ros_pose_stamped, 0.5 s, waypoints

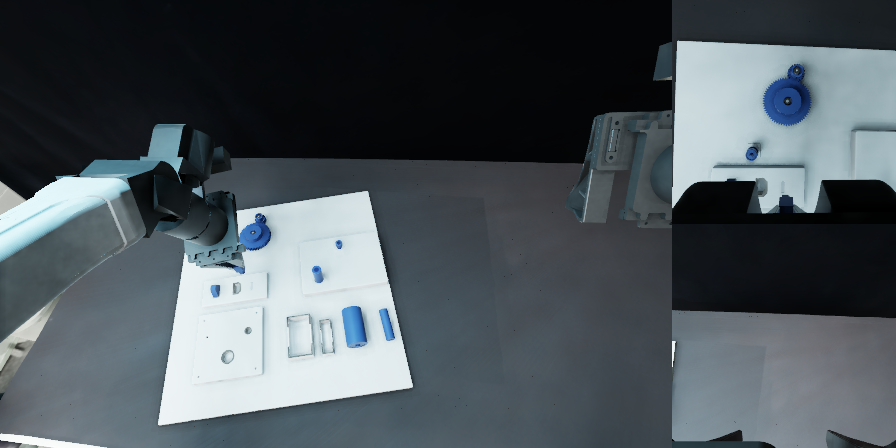R 342 -253 233, 74 -1 -67, -1 -100 0, 73. L 327 232 91, 36 2 -93, 22 -97 6, 10. Camera 90 9 561, 56 12 -82, 7 -99 -9
right_pose: {position: {x: 0.3416, y: -0.2534, z: 0.2330}, orientation: {x: 0.914, y: -0.003, z: 0.405, w: 0.004}}
right_gripper: {position: 0.0732}
left_pose: {position: {x: 0.3275, y: 0.2318, z: 0.0914}, orientation: {x: 0.976, y: 0.114, z: 0.184, w: 0.009}}
left_gripper: {position: 0.0096}

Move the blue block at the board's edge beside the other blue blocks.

right_pose: {position: {x: 0.3415, y: -0.2534, z: 0.2328}, orientation: {x: 0.915, y: -0.003, z: 0.404, w: 0.004}}
left_pose: {position: {x: 0.3188, y: 0.2485, z: 0.0657}, orientation: {x: 0.974, y: 0.103, z: 0.202, w: 0.013}}
left_gripper: {position: 0.0000}
